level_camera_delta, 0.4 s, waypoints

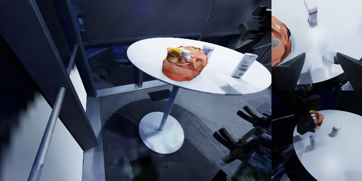R 489 128 485, 0 89 46, 100 1 -1, 71. Camera 279, 3 63 77, 100 -4 0

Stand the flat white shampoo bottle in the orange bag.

R536500479500519500501
